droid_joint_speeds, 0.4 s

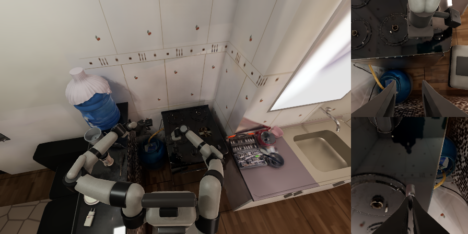R joints -43 15 -43 -79 -70 -59 -67, 507 -4 88, 21 7 -98, -17 99 3, 5. L joints -65 70 -54 -110 35 19 -55, 476 154 302, 21 -58 -79, -98 -12 -17, 30. Camera -104 -34 1159, 63 1 -77, -2 -100 -3

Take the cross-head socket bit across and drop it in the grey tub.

[0.12, 0.19, 0.23, -0.39, 0.23, 0.09, 0.77, 1.00, 0.00, 0.00, 0.00, 0.00, 0.00, 0.00, 0.00, 0.64]
